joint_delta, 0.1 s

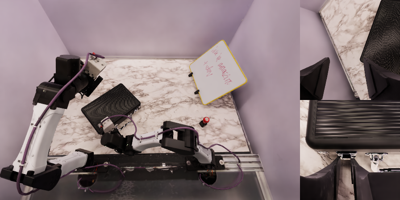R joints 82 125 75 13 35 21, 160 211 22, 66 57 -50, 66 -75 1, 17. L joints -16 67 88 -59 -10 33, 297 274 332, 80 -4 -60, -43 -74 -52, 60. Camera -135 12 889, 51 -3 -86, -2 -100 2

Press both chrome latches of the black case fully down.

R510464476503513508499 L500500500500500500499
